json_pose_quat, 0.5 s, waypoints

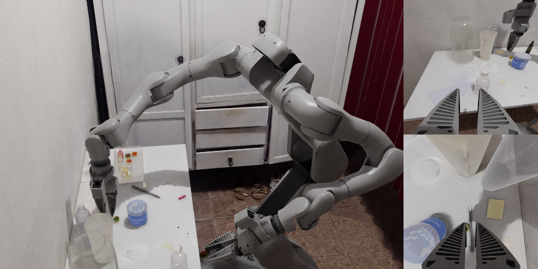R 580 -170 59, 1 4 -100, 90 -44 -1, 21. L 339 230 139, 76 -35 -55, -42 -91 0, 41. Base. Camera 774 1146 1299, -33 -75 -56, -91 41 0
{"right": {"position": [0.580, -0.170, 0.059], "rotation": [0.012, -0.847, -0.531, -0.013], "gripper": 0.021}, "left": {"position": [0.339, 0.230, 0.139], "rotation": [0.101, 0.861, -0.188, 0.462], "gripper": 0.041}, "base": [0.000, 0.000, 0.000]}

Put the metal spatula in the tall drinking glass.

{"right": {"position": [0.585, -0.165, 0.030], "rotation": [-0.005, -0.837, -0.548, -0.001], "gripper": 0.022}, "left": {"position": [0.339, 0.230, 0.138], "rotation": [0.100, 0.861, -0.188, 0.461], "gripper": 0.042}}
